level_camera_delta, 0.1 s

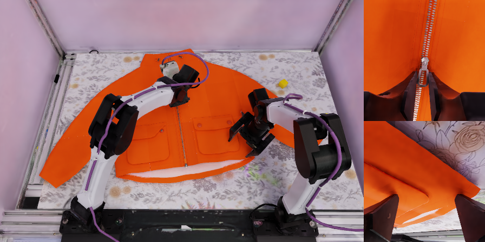R 196 943 440, -17 98 6, 70 16 -69, 80. L -38 925 634, -13 77 62, 95 -9 30, 15. Camera 971, -1 86 50, 100 2 0

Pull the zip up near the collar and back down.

R522517488494502488501 L448503555500495511485
